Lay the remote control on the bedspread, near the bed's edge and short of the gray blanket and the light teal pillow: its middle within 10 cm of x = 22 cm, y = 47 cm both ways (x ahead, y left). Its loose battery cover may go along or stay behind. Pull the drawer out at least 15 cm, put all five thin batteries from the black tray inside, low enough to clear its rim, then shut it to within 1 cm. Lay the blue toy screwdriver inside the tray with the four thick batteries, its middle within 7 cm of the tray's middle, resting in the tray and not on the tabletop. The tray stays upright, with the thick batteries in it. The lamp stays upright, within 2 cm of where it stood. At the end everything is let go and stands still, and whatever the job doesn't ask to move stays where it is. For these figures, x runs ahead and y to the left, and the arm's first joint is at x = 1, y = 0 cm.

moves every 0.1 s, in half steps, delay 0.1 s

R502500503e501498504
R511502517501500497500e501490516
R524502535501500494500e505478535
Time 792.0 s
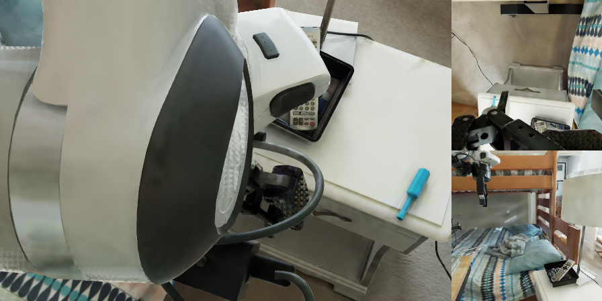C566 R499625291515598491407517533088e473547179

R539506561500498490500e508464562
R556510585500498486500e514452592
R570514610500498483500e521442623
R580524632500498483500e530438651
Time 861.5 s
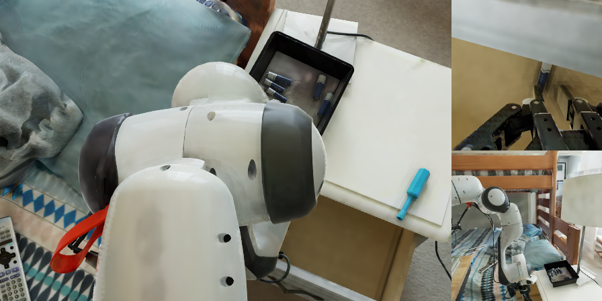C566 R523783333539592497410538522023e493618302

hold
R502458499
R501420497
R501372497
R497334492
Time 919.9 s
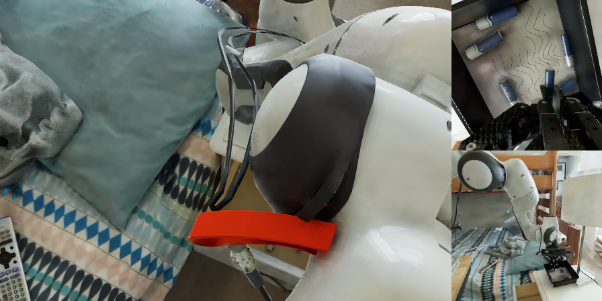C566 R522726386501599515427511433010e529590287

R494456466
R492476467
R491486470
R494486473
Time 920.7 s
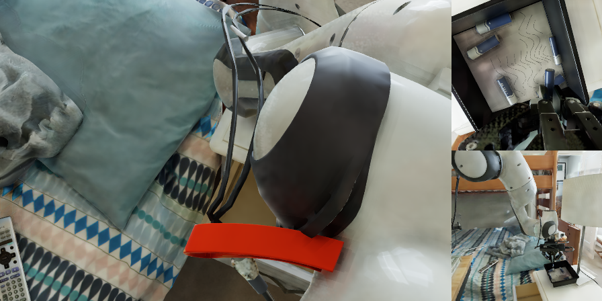C566 R521720382501599513427509433010e529583284

R499496498
hold
R499504503
R501504504
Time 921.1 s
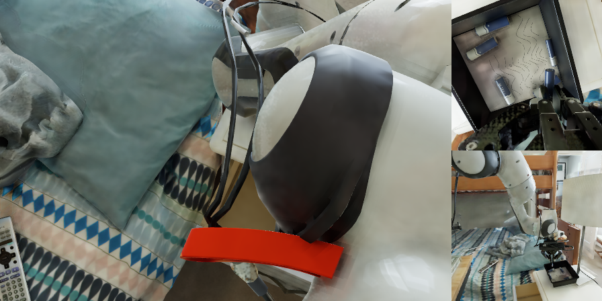C566 R521719381501599512427509432010e529581283

R501504504
R501504504
R501504504
R501504504
R501504504
R501504504
R510508476502510496491
R520510448502520492491
R526512424504528488491
R530504409505532482491
R528494403505534482491
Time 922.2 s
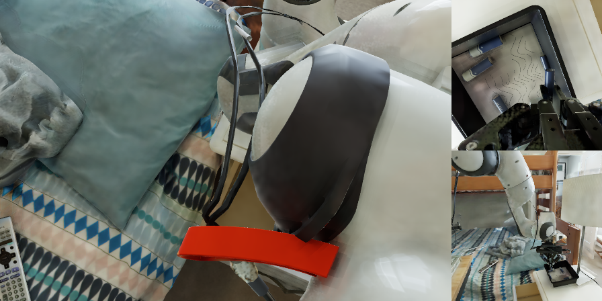C566 R524723375504599511422510438010e528580283

R526486403505534482491
R526482403506534481491
R526482403506534481491
R523484402505534482491
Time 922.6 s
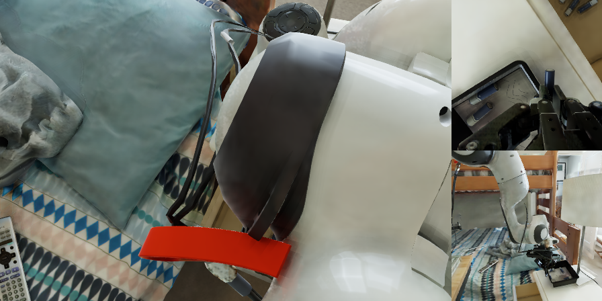C566 R529725363513599510415516450010e524575282

R521484403506534484491
R519486404506534484491
R519486407507534486491
R518494410507536486491
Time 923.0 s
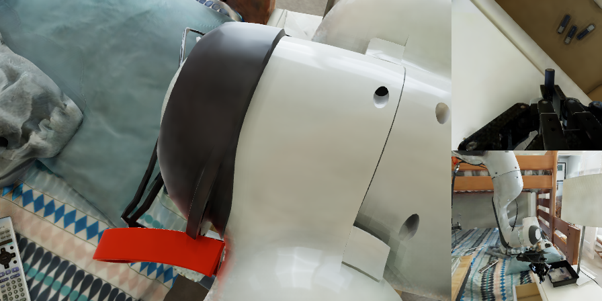C566 R535726347524597506409525466010e516569282

R518502410509538484491
R513502426507532486491
R509520436507530488491
R508536444507528488491
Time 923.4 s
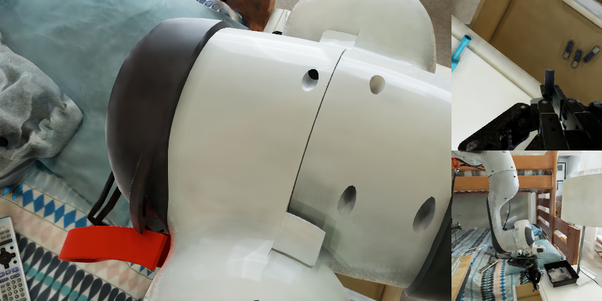C566 R539728334533594502407533483010e510568283

R509546450508524490491
R506570462506522491491
R503586476505520494491
R503600491505518494491
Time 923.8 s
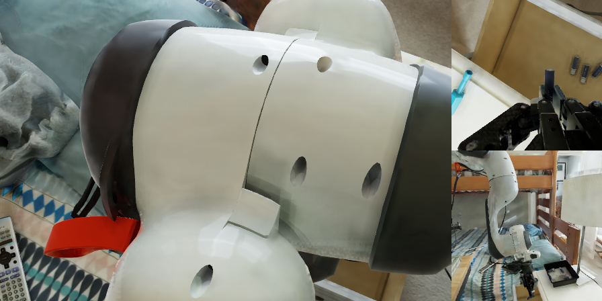C566 R541732326539592499408539493010e506570286

R502580503505512497491
R503584508505510497491
R505588511507510495491
R505598511505512494491
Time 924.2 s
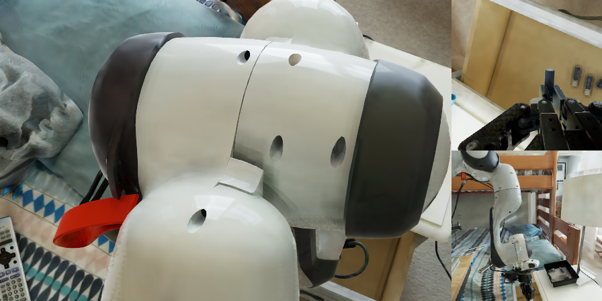C566 R541745323541591495409541502010e504581293

R505580511507508495491
R502586511505504497491
R502590513
R502600513
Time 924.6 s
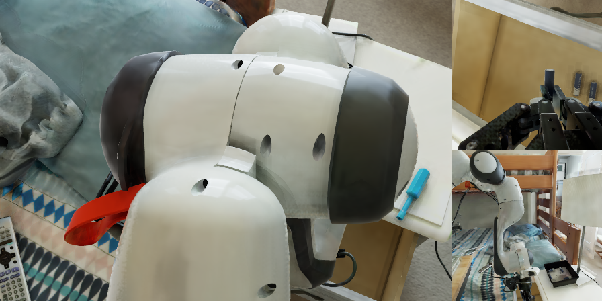C566 R542756322543590494410543506010e504592297

R500582514
R497582514
R493578514
R493574514507498503491
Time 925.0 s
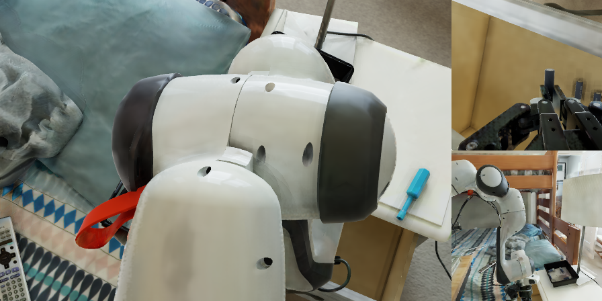C566 R543767322544589493411545506010e503603299

R492568513505498504491e509566506
R493552512e509550503
R493544512
R495538511505500504491
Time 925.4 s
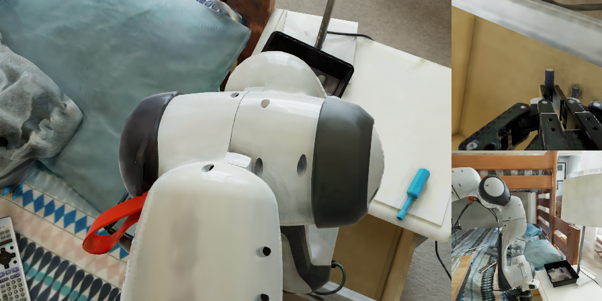C566 R542775323544589494411545506010e503610300

R497536509505502504491
R496534508
R496532505
R496530505
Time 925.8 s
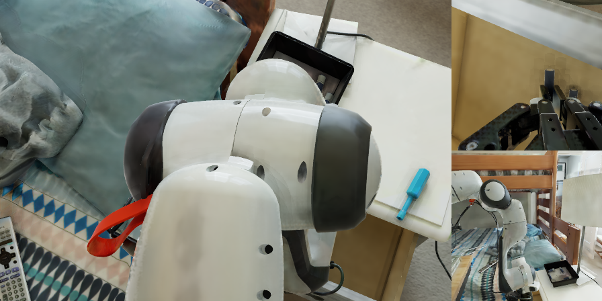C566 R542779323544590494411544506010e504614300

R496530505
R496528505
R496522505
R496518505
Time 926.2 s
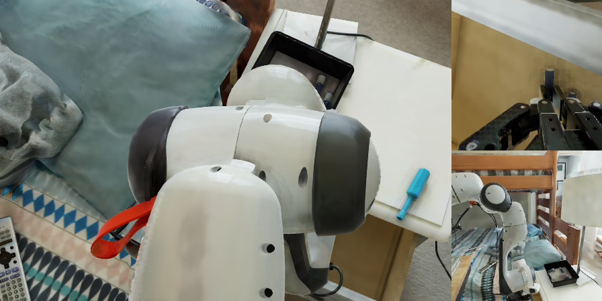C566 R542781323544590494411544506010e504616300

R495514503504502502514
R495510503504502502512
R495510503504502502512
R497508502
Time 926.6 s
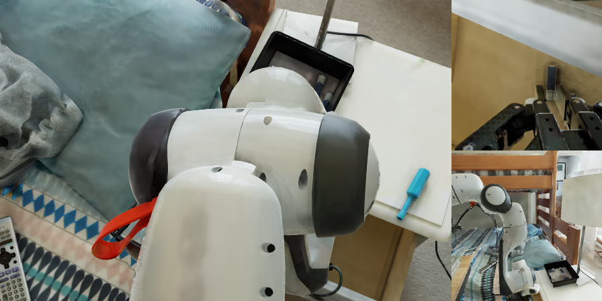C566 R542782323544590494411544506018e504617300

R497508502
R498506501
R498504501
hold
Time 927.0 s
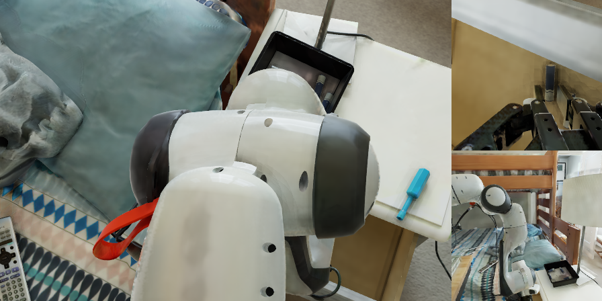C566 R542783324544590495411544507022e505618300

R496502501
R496502501
R496502501
hold
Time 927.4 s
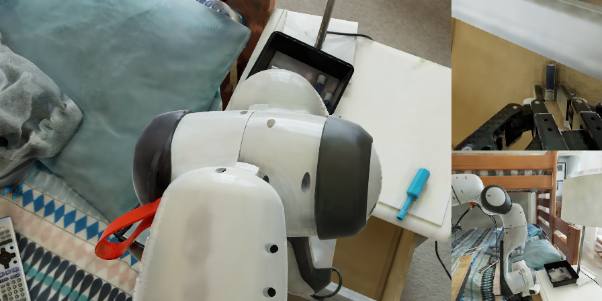C566 R542783324543590496410544507022e505618300

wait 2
R497462499
R499422498
R499376498
R503332493
R504352488498500497531
R502340482496502498531
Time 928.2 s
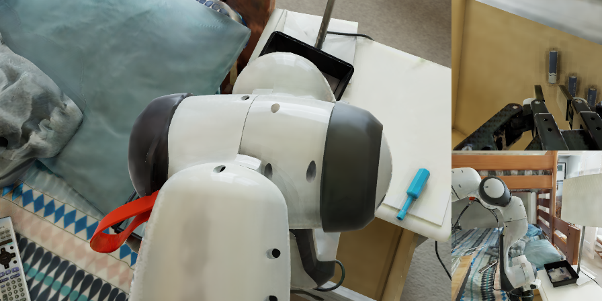C566 R541775326542591497410542509022e505611300

R498332475496504498528
R494318477497510499519
R496354473497508499509
R495346472497510499500
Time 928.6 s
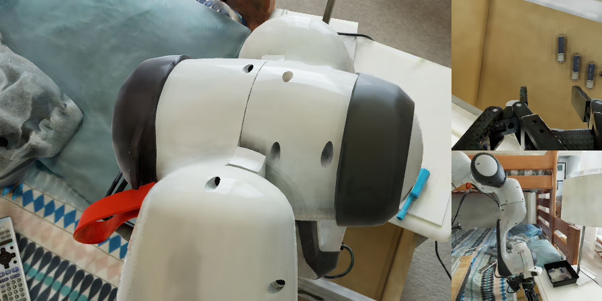C566 R541754329540592498409540512052e505591296

R491350487498514501500
R484344508499520503500
R477366530502520511500
R474392540504520517500
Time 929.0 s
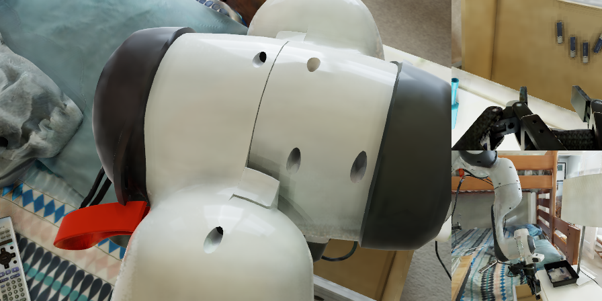C566 R539736334537593499409537520052e507576289

R473420538505518521500
R475448541505516521500
R474466547505516521500
R473476560505514521500
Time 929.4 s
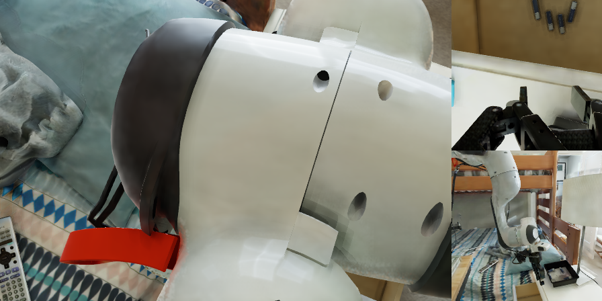C566 R535725345527596503408525532052e512568283

R480482545501510516500
R481488550501510516500
R477496555501510516500
R474500564501512519500
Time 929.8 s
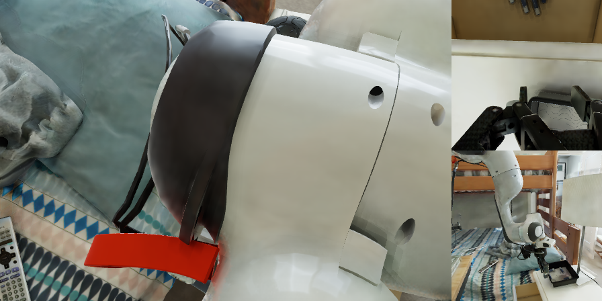C566 R531722356517598507409513539052e516569281

R477504552499508516500
R480504545500508514500
R482506537499506513500
R483506531498504511500
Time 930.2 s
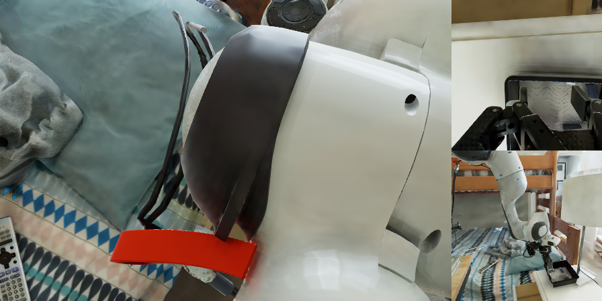C566 R528721366510599511411504545052e520572282

R484506526497504509500
R485506517494502509500
R487506509494502509500
R487506506493500507500
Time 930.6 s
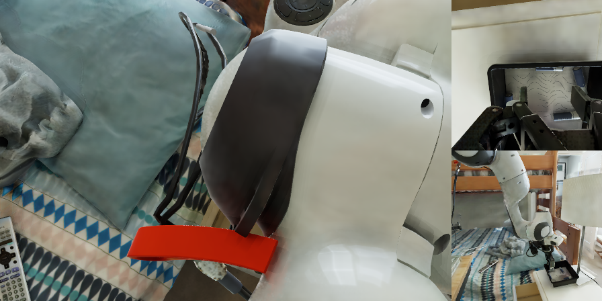C566 R526720373505599514412498548052e522575283

R488506503495500506500
R487506502493500505500
R487506502493500505500
R488506496493498505500
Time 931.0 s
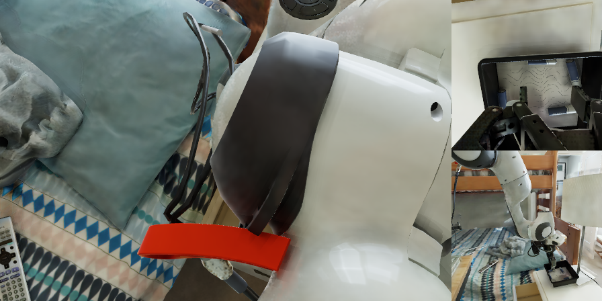C566 R525720376503599516414495550052e523577283

R489506491492498503500
R492506484491496504500
R492506484489496502500
R492506481491496501500
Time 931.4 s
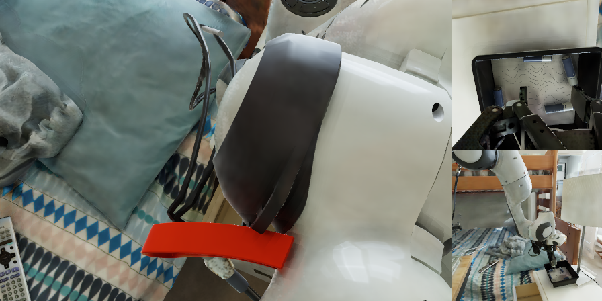C566 R525720377502599516414493550052e524577284

R492506481491496501500
R492504484493496500500
R492502488
R495500493
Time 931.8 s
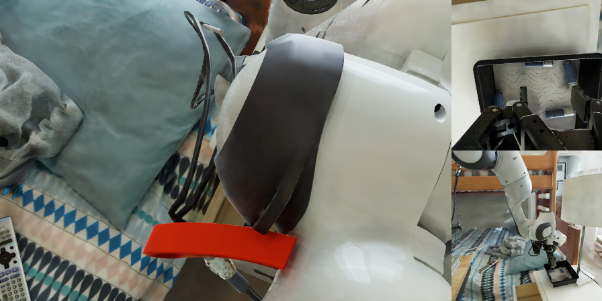C566 R524721376501599513413494549052e524577284

R498500497
R501498497
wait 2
R505526507
R508552516
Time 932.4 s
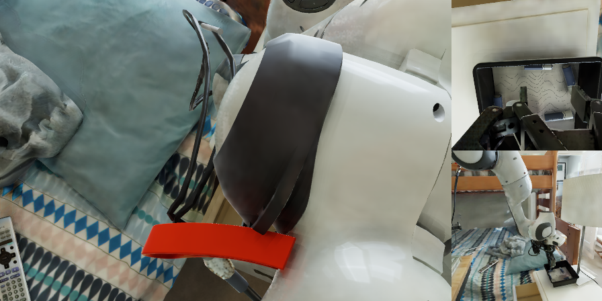C566 R524721375501599512413495549052e524578284

R510564522
R507572522
R505568518
R504560517
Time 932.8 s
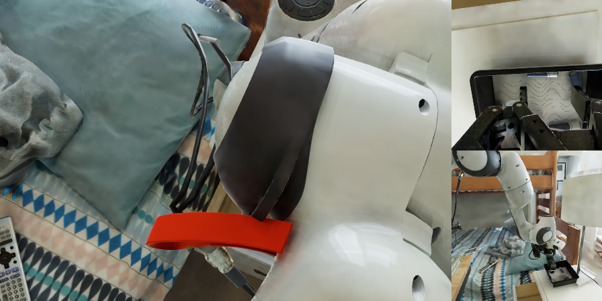C566 R524728375501599510413496549052e524582287

R504548519
R504540519506500498500
R505528518506500498500
R505522518506500498500
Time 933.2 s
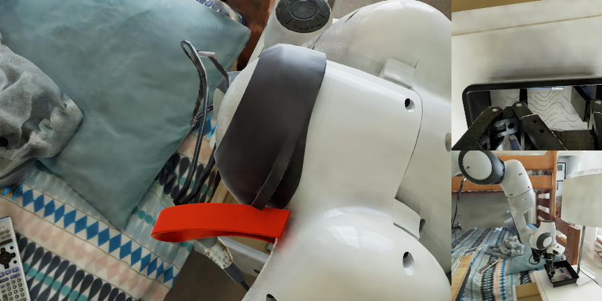C566 R523735375501600509413496549052e524587289

R505520518506500498500
R507522517506500498500
R506522515506500498500
R506522515506500498500
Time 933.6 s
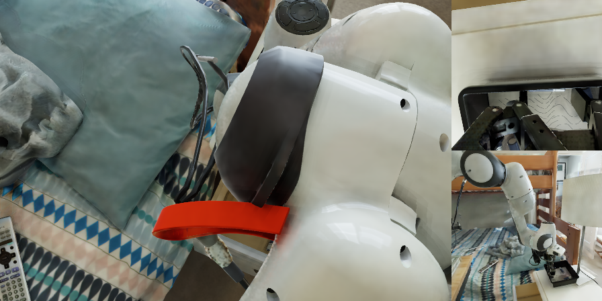C566 R524737375501600509413496549052e524589290

R506522515506500498500
R505522514506500498500
R505520514506500498500
R505518514507500500500
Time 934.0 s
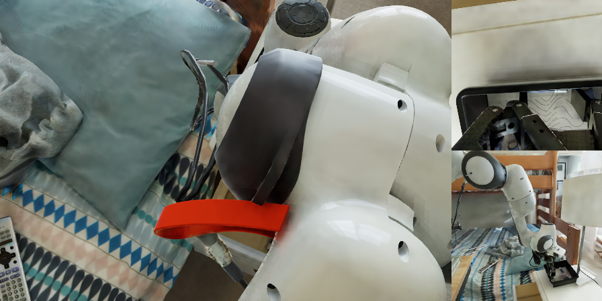C566 R524738375501600509413496550052e524591290

R505514514507500500500
R503512512506500498500
R503510512506500498500
R503510512506500498500
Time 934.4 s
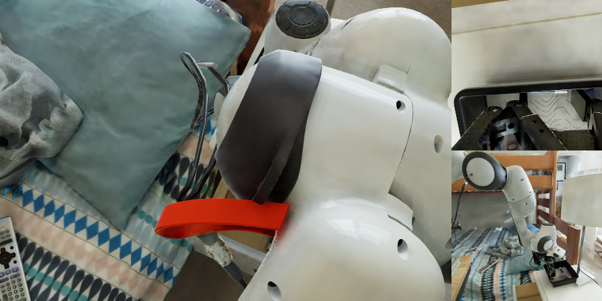C566 R524739376501600509413496549052e524592290

R502510511506500498500
R503506508
R502502506
R501498504
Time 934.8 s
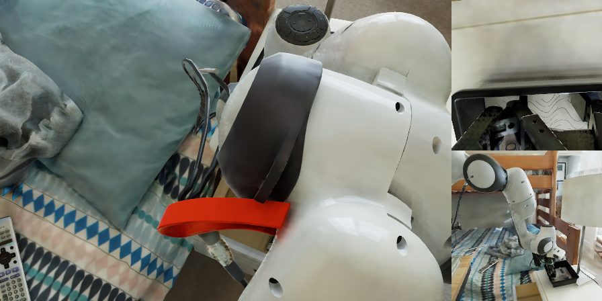C566 R524741377501599512413495549052e524593291

R499496503
hold
hold
hold
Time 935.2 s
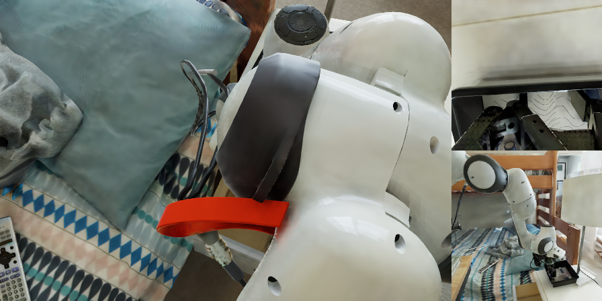C566 R524741378501599512413495549052e524593291

hold
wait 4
R501498497500500500460
R501498497500500500460
R501498497500500500460
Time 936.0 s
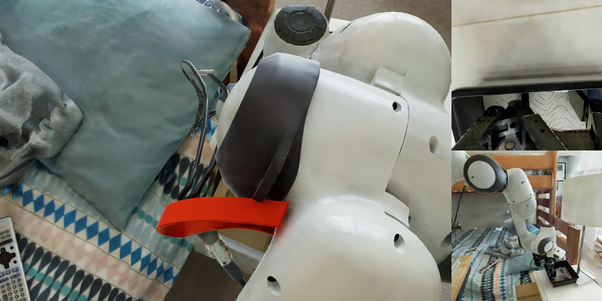C566 R524741377502599512413495549047e524593291

R501498497500500500460
R501498497500500500460
R501498497500500500460
R499494496
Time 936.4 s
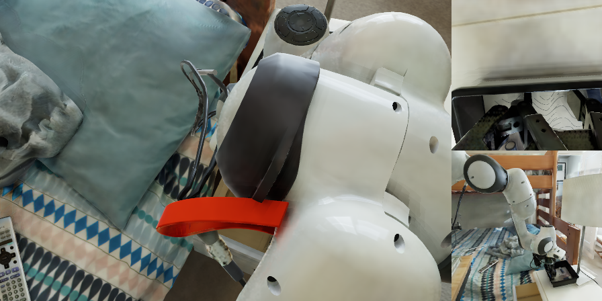C566 R524741377502599512413495549044e524593291

R499490496
R498482494
R499472491
R500454490
R500440490
R501420487
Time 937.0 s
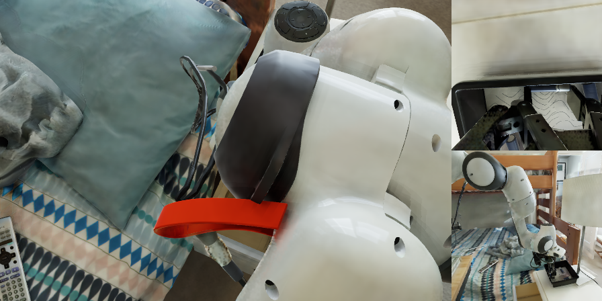C566 R525738378502599513413495549044e523591290

R500406483
R499408481
R499414481494500502490
R498442479492500503490
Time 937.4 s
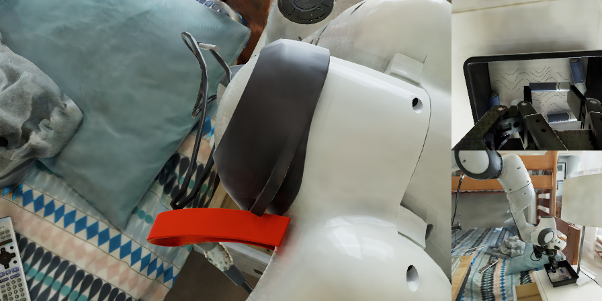C566 R525726379503599515413495549044e523583287

R495466479493500505490
R493486478493500505490
R492496481493500505490
R492498484493500505490
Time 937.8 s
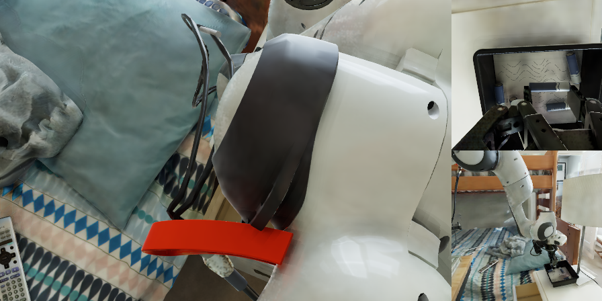C566 R526721378504599515413496549044e524578284

R494496487495500506490
R496494491496500505490
R498494494
R499496496
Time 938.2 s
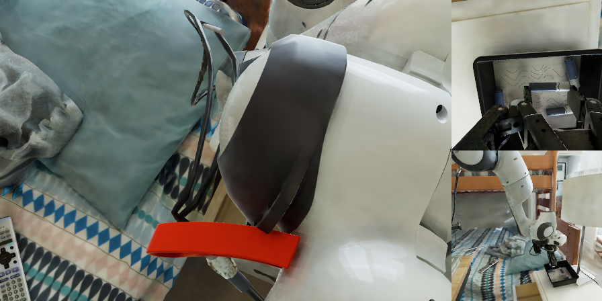C566 R525721377502599513414495550044e524578284

hold
hold
hold
hold
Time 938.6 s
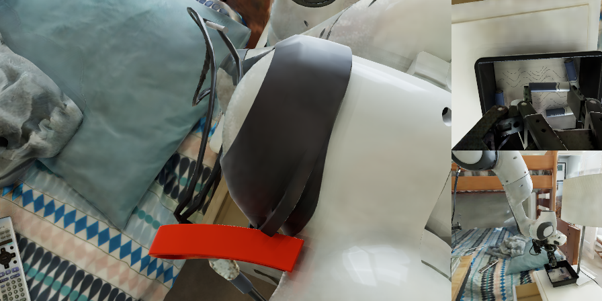C566 R525720376501599512413495549044e525578283

hold
R515504475497496492490
R527506448494494487490
R540506424490490482490
R535502435493492483490
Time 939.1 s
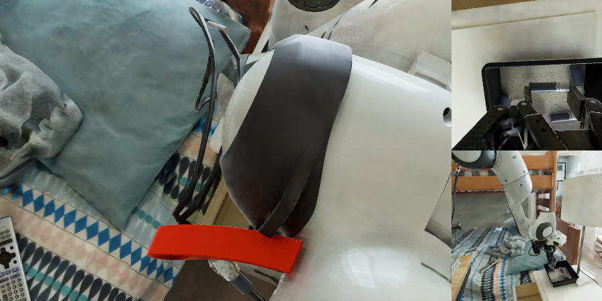C566 R526721372503599510412497548044e524577283

R536500432495490482490
R535500430496490481490
R537500424495490479490
R528500442499494484490
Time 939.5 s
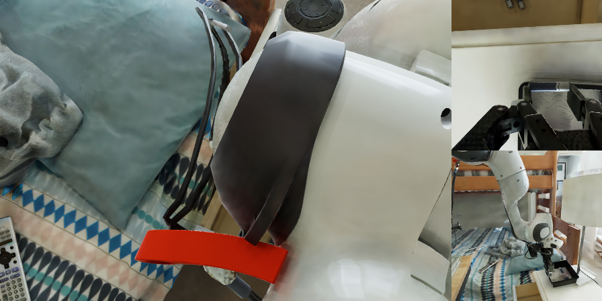C566 R532722362509599505410506544044e523573281

R525498441499494484490
R529498439499492481490
R534500429498492479490
R523500445501494484490
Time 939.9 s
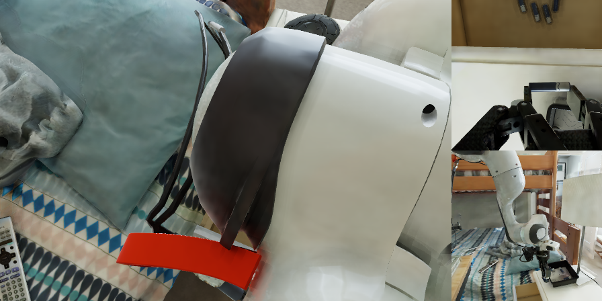C566 R538723349518598500409517538044e521569280

R522500444500492486490
R527502440499492484490
R531506433496490481490
R521504449500492486490
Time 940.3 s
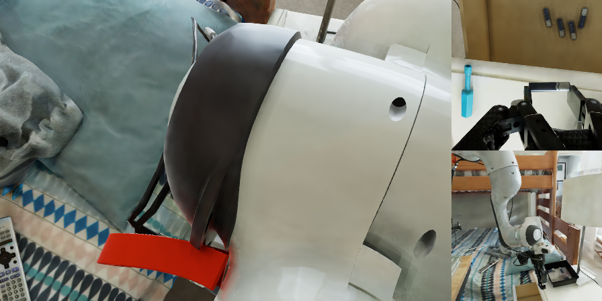C566 R544724338526596497409526533044e517566279

R519516453500492486490
R521528452499490484490
R525542444496488481490
R517540462498490487490
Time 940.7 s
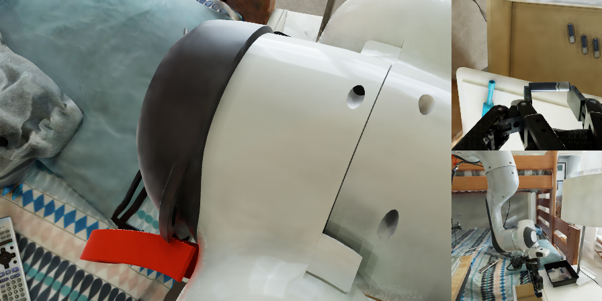C566 R548726328535593495411535528044e514566280

R510562476500492490490
R508582490502492492490
R510600493500492490490
R509590503501494494490
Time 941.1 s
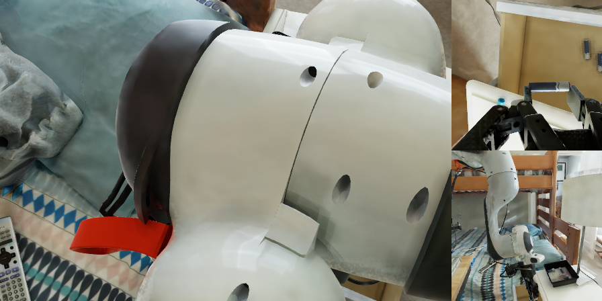C566 R551732320541591493412542524044e511570284

R507598514501494494490
R508604519501492494490
R509614520502490492490
R506598520503492493490
